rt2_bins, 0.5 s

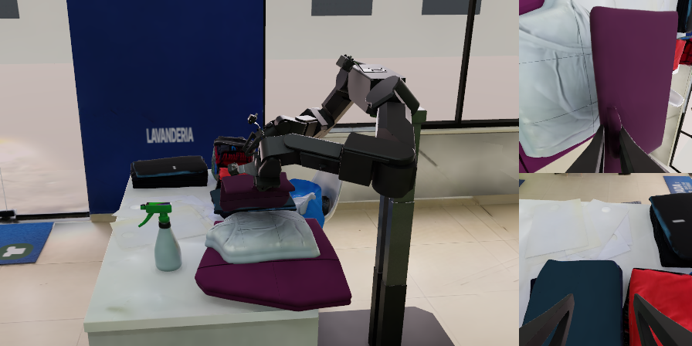R 403 -228 203, 82 6 -57, 8 -100 0, 59. L 401 313 271, 8 -61 -79, 1 -79 61, 13. Camera 552 1788 853, -9 -94 -34, -100 10 0

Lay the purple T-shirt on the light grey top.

0 128 128 128 128 128 128 102 126 156 98 133 127 125 255
